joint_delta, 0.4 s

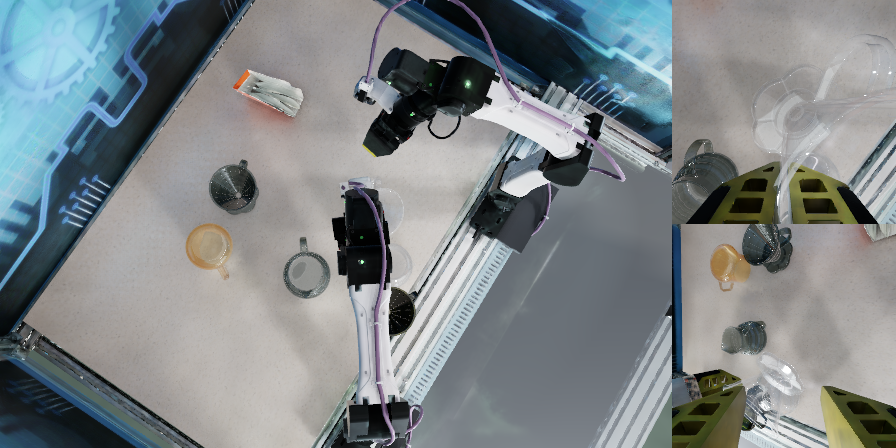R joints 11 83 97 -76 -24 18, 299 -178 297, 33 48 -81, 6 -87 -49, 47. L joints -54 102 99 -60 3 -6, 245 -47 214, 23 -39 -89, -77 -64 8, 4. Camera 191 149 1394, 7 -14 -99, -84 -54 1

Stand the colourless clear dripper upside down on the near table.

R517545542415392583501 L508336329701446673496
